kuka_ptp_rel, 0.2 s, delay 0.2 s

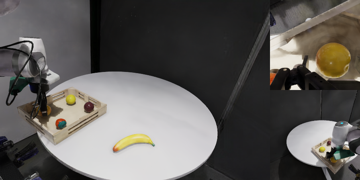R joints 10 23 13 -143 -22 165 70, 405 209 30, 1 -1 -100, 41 91 -1, 80. Camera 107 -479 532, 75 48 -46, 58 -80 12

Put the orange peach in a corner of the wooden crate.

PTP_REL {A1 -1.88, A2 -7.01, A3 3.22, A4 -0.62, A5 7.39, A6 -5.69, A7 -5.42}
GRIP(80.5)
